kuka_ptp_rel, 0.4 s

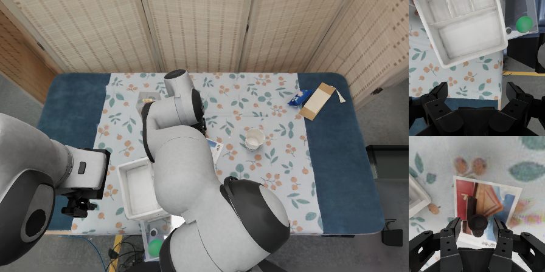R joints 54 55 -36 -86 27 106 -108, 543 -2 31, -34 -22 -91, 91 -32 -27, 48. L joints 0 -41 -1 -154 1 113 46, 327 253 319, 0 3 -100, -100 2 0, 85. Camera 230 -19 864, 38 0 -92, -1 -100 -1

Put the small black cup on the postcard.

R: PTP_REL {A1 -0.28, A2 -0.58, A3 -0.56, A4 2.39, A5 -0.62, A6 -2.76, A7 0.55}
